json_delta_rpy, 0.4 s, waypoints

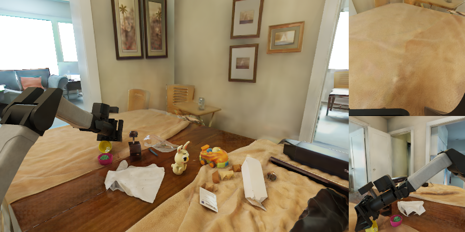R 496 405 40, 65 60 -47, 68 -73 1, 64. Camera 126 -466 437, 63 72 -29, 76 -65 0

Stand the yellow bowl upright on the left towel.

{"arm": {"position": {"x": 1.3, "y": -0.2, "z": 8.7}, "rotation": {"roll": 0.6, "pitch": -0.3, "yaw": 0.0}, "grip": 1.00}}
